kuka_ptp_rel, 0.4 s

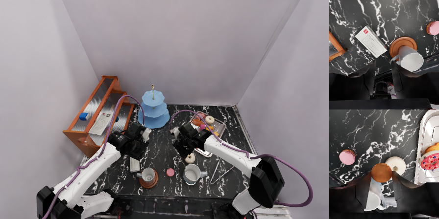R joints 42 95 73 -44 -4 -7, 265 -60 109, 25 32 -92, 76 -65 -2, 41. L joints -28 71 64 -62 -2 -3, 214 193 161, 35 -14 -93, -41 -91 -2, 33. Camera -77 50 847, 68 1 -74, 4 -100 2

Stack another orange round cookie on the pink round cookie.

R: PTP_REL {A1 12.90, A2 1.94, A3 -5.35, A4 8.71, A5 1.91, A6 4.48}
R: GRIP(0.0)
L: PTP_REL {A1 13.64, A2 -1.24, A3 -2.30, A4 1.37, A5 2.18, A6 4.96}
L: GRIP(33.9)
